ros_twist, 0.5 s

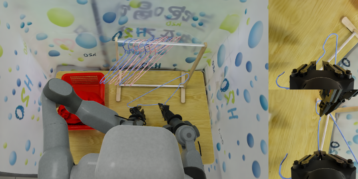R 430 -149 127, 69 34 -64, 58 27 77, 4. L 396 -49 139, 61 -17 -78, 68 62 39, 19. Camera 12 -29 1352, 38 2 -93, 5 -100 0

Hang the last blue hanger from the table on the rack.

right_twist: {linear: {x: -0.010, y: 0.006, z: 0.017}, angular: {x: 0.39, y: 0.01, z: -0.09}}
right_gripper: {position: 0.000}
left_twist: {linear: {x: -0.091, y: 0.028, z: -0.099}, angular: {x: -0.06, y: 0.24, z: 0.07}}
left_gripper: {position: 0.020}
